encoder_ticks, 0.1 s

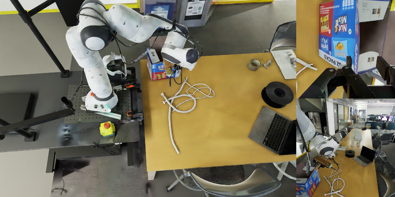R joints 19 -2 -13 -136 44 122 -34, 448 180 336, -13 59 -80, -17 78 60, 47. Camera 259 -599 1319, 2 45 -89, 100 -4 -1
2267,2024,1903,498,2544,3432,1665,47

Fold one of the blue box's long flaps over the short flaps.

2272,2051,1916,491,2579,3460,1638,46
